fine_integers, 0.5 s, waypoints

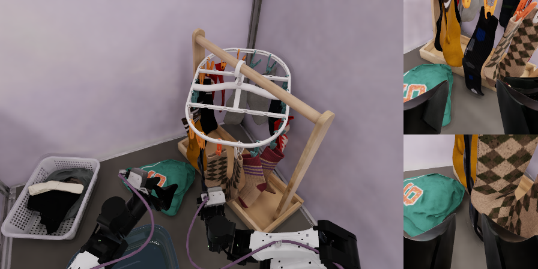R 280 -191 221, 97 -22 -2, -22 -97 1, 32. L 315 -63 322, 61 -80 1, -78 -59 20, 63. Camera -121 -16 1013, 62 -24 -74, -38 -93 -1
28049,-19060,22112,21223,-2306,20738,3180,31504,-6343,32159,16874,-6355,15386,6299

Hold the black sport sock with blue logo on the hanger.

28046,-19496,22659,20945,-2585,20818,3106,34275,-12113,35659,14592,-7583,16336,5352
